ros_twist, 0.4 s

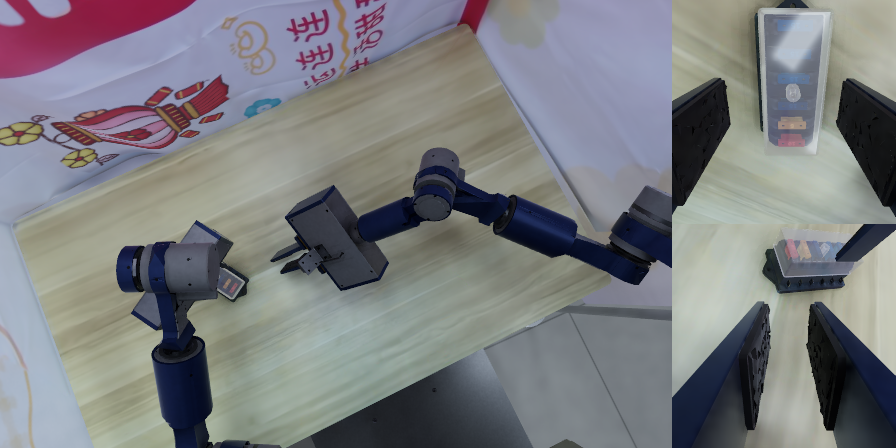R 460 101 83, 12 72 -68, 90 21 38, 19. L 488 232 68, 0 0 -100, 53 -85 0, 56. Camera 372 51 868, 14 -8 -99, -43 -90 1

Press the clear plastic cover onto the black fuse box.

right_twist: {linear: {x: -0.004, y: 0.002, z: -0.001}, angular: {x: 0.00, y: 0.00, z: 0.00}}
right_gripper: {position: 0.040}
left_twist: {linear: {x: 0.003, y: 0.023, z: 0.092}, angular: {x: 0.00, y: 0.00, z: 0.00}}
left_gripper: {position: 0.056}
